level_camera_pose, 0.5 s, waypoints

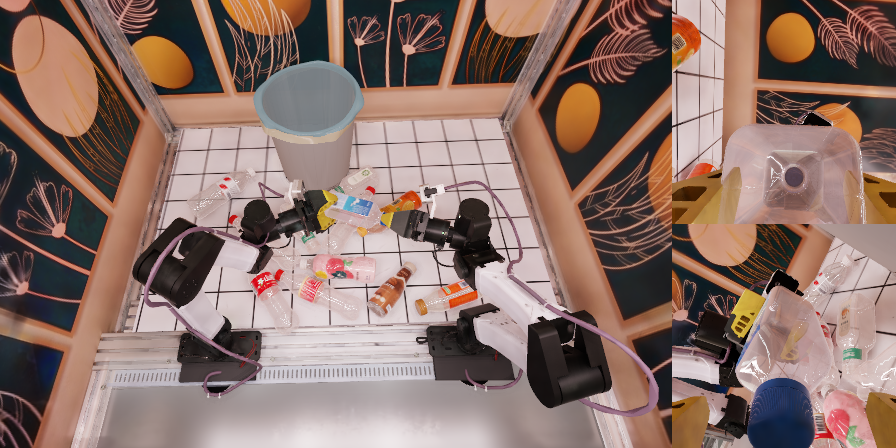R 103 737 425, -92 11 37, 28 85 45, 79. L -24 752 472, 93 -5 35, -7 -100 5, 51. Camera 952, -2 87 49, 100 3 0
R526684356408511537528585545079 L494688368593495535493400505051

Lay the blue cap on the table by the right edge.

R526685357407510536526585545080 L494688369593495537492400505011
